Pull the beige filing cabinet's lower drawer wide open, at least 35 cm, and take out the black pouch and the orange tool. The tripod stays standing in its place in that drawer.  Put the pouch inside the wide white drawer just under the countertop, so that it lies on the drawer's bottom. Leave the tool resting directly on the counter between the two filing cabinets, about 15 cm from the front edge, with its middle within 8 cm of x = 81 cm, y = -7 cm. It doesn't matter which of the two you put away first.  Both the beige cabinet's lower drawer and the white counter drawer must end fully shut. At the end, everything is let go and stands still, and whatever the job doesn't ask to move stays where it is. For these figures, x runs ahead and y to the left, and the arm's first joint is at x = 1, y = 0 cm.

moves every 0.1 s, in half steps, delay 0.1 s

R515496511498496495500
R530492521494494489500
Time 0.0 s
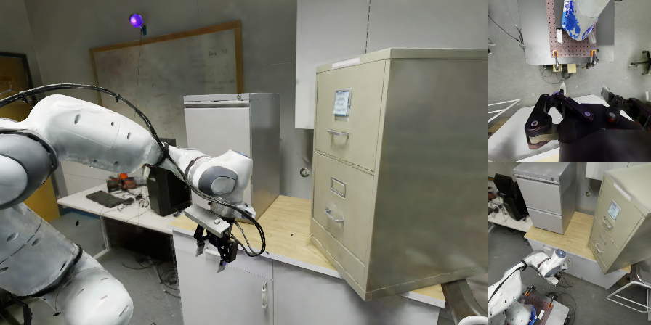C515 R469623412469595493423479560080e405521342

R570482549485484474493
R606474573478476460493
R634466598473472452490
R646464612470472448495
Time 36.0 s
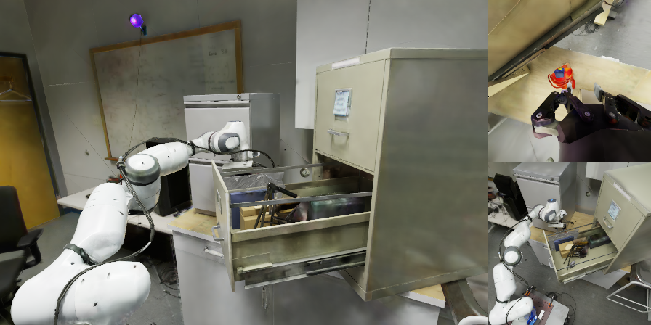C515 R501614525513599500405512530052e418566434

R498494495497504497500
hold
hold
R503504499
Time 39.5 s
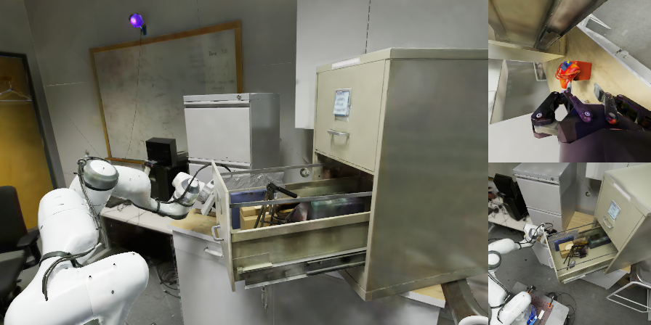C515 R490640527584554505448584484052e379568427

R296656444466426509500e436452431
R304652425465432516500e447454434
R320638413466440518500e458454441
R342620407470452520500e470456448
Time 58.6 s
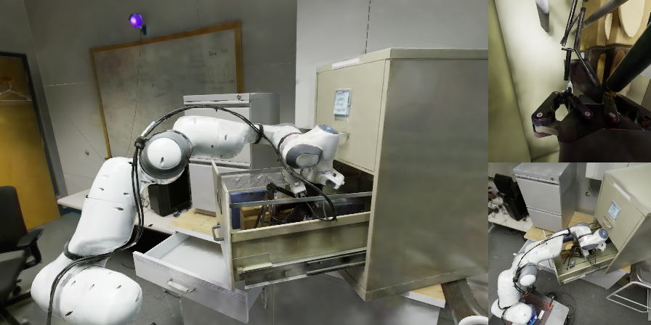C515 R553610462489595529481470593046e448539402

R480570481485498511460
R484560487486498507468
R491536492490498504476
R493518495492498503485
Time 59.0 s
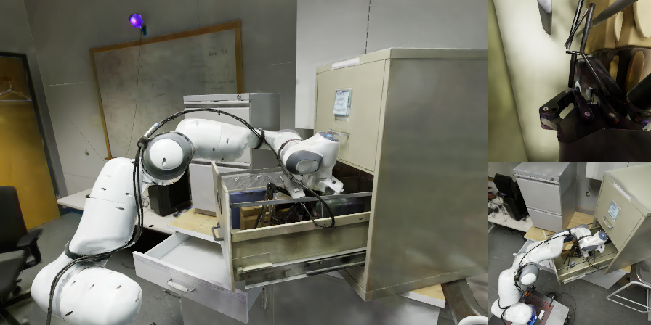C515 R551616460485595526482472594016e448540403

R497496501496498500493
R500484504
R506478500
R509480495
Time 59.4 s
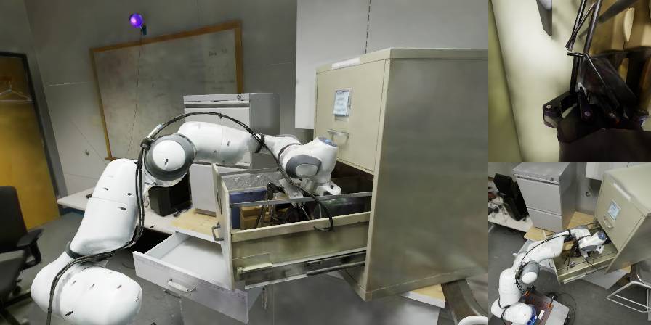C515 R549621461483596523481474595000e449542405

R508484492
R506490492
R502496494
hold
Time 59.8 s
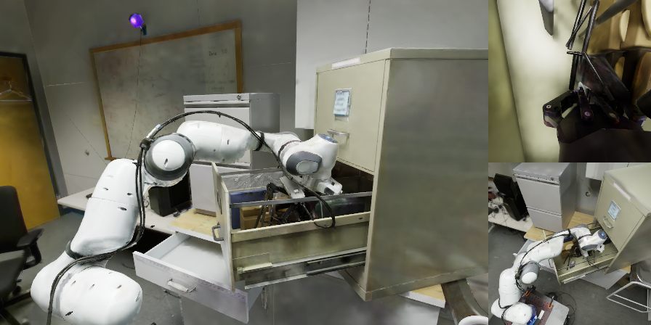C515 R550619460484596522480475595000e449542405

hold
hold
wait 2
R504486502502502496500
R510472502500502494500
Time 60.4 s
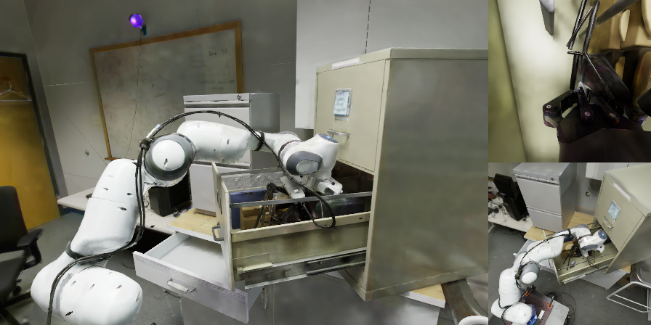C515 R550619460484596522481475595000e449541405

R519448501503502488500
R527430503503502484500
R528414505500500478500
R527406509498500473500
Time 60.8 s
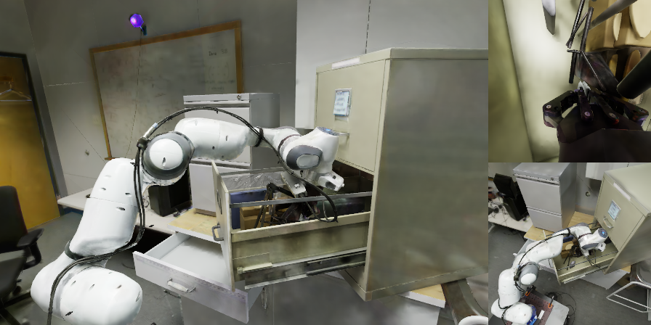C515 R553612459488597523480475595000e448540403

R519406517495500472533
R513408521493502471533
R507428520494502478540
R506448516496500483540
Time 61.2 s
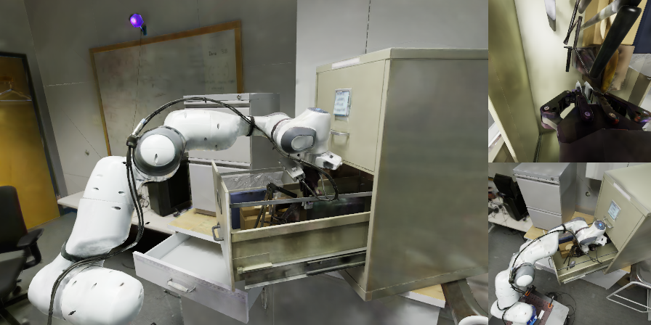C515 R555598460500598520478481596015e444537401

R507474509498500488540
R508492506499500493533
R508500506500500494525
R508502506500500496518
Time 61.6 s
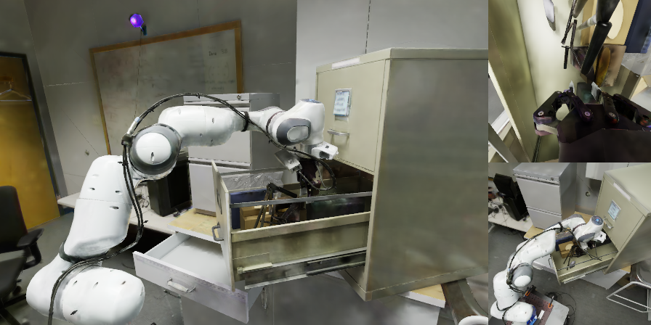C515 R555593461504598518477483596043e443536401

R508502508500500496509
R508502508
R506502507
R505502504
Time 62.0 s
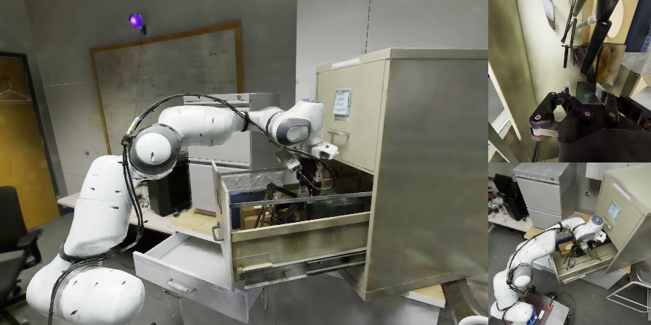C515 R555592461505598519477483596060e443536401

R504504502
R503506499
R503506499
R501504498
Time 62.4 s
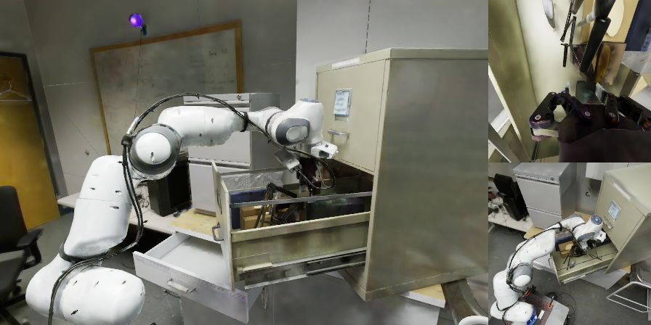C515 R556592462506598518477483596060e442536401

hold
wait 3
R496498505501494498500
R493498506497486497500
R486494512491468492500
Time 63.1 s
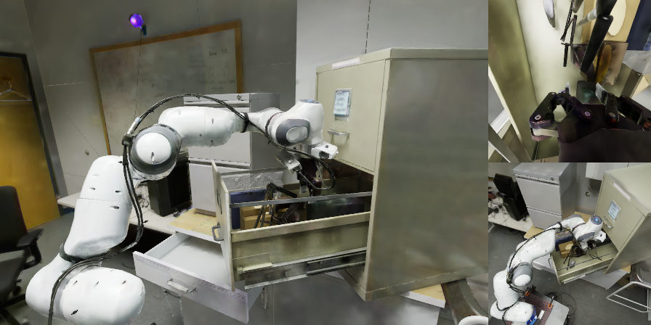C515 R556593462506598518477484596060e442536402

R481492514484452487500
R478488517481440483500
R474486520480432481500
R474484520479428482500
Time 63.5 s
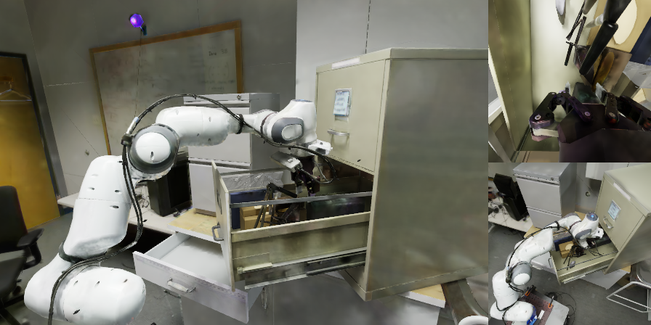C515 R554593464510599511457494590060e440536403

R473484519479428482500
R473490512482426490500
R474494506484424496500
R476500501484422502506
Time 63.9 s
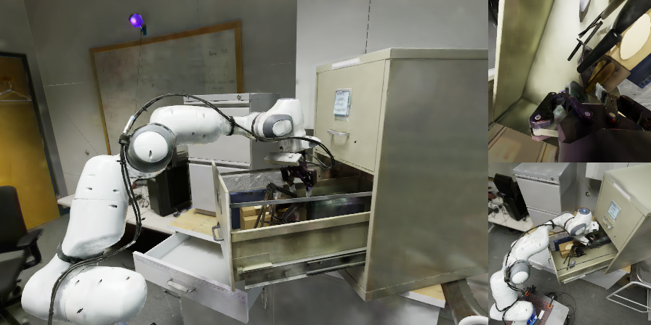C515 R551591467516599503429509570060e437535404

R477502497485422505506
R477502497484422506507
R476502494483422508500
R476500494483422508505
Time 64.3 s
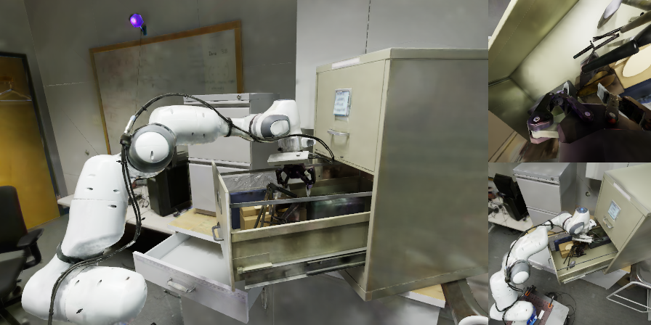C515 R549593468516599500409515539068e437535404

R476498494481424509500
R476496496481426509505
R477494497483426508500
R482492497486434507500
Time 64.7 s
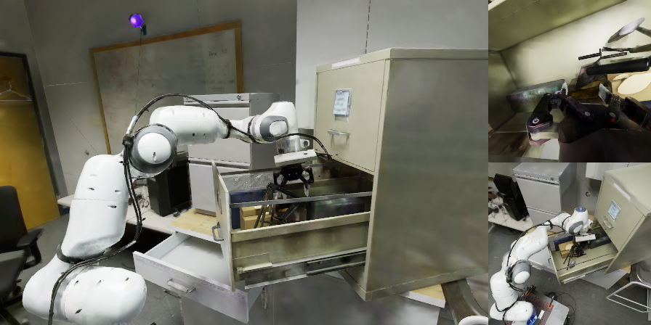C515 R546595468515599496401515502073e437535404

R483490495488444508500
R485490494491458507500
R487488495493468506500
R489488495497478507500
